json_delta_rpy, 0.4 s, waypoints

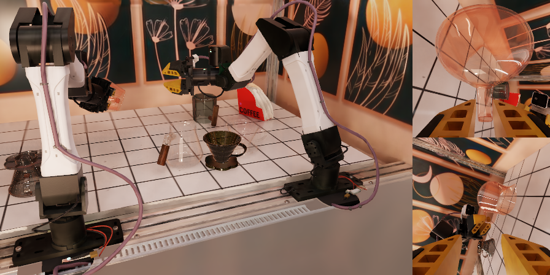R 473 -25 197, 36 93 -3, 30 -15 -94, 42. L 464 159 151, 75 -52 -40, 14 -46 88, 15. Camera -615 256 467, 86 -33 -39, -36 -93 1

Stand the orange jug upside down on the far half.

{"right": {"position": {"x": -85.6, "y": -114.7, "z": -62.9}, "rotation": {"roll": -34.9, "pitch": 0.7, "yaw": 6.1}, "grip": 0.46}, "left": {"position": {"x": 2.6, "y": 13.9, "z": -22.0}, "rotation": {"roll": 35.8, "pitch": -2.6, "yaw": 0.3}, "grip": 0.00}}
